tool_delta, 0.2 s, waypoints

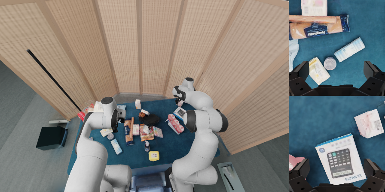R 386 986 724, 0 100 0, 87 0 49, 85. L -213 850 388, 0 100 -3, 5 -3 -100, 85. Camera 1166, 0 77 63, 100 0 0

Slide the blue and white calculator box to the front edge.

R511495512500501481500
